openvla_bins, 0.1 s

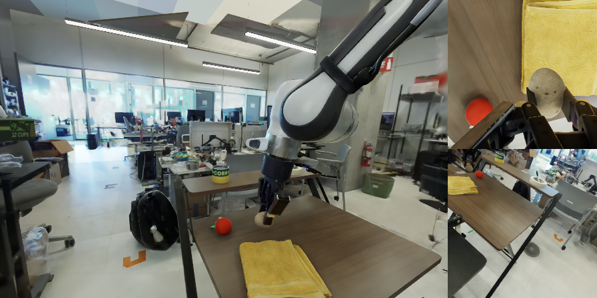R 111 180 480, -18 97 15, 12 18 -98, 32. Camera 372, 3 -98 -17

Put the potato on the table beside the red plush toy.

128 127 137 127 142 131 0
